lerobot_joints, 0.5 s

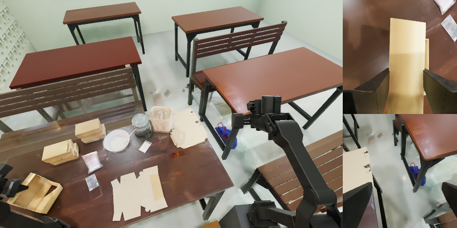R joints -1 70 74 -44 0 0, 354 -407 275, 76 -1 -65, -2 -100 -1, 86. L joints 62 98 79 -85 23 78, 175 591 127, 23 -38 -89, -26 -91 32, 35. Camera -111 -55 854, 67 -2 -75, -6 -100 -3
{"right_j1.pos": -1.4, "right_j2.pos": 70.4, "right_j3.pos": 73.6, "right_j4.pos": -43.7, "right_j5.pos": -0.4, "right_j6.pos": 0.5, "right_grip.pos": 100, "left_j1.pos": 62.0, "left_j2.pos": 98.3, "left_j3.pos": 78.5, "left_j4.pos": -84.9, "left_j5.pos": 22.6, "left_j6.pos": 77.6, "left_grip.pos": 41}

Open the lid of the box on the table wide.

{"right_j1.pos": -1.4, "right_j2.pos": 70.4, "right_j3.pos": 73.6, "right_j4.pos": -43.7, "right_j5.pos": -0.4, "right_j6.pos": 0.5, "right_grip.pos": 100, "left_j1.pos": 62.3, "left_j2.pos": 102.0, "left_j3.pos": 81.9, "left_j4.pos": -87.7, "left_j5.pos": 22.9, "left_j6.pos": 78.4, "left_grip.pos": 39}
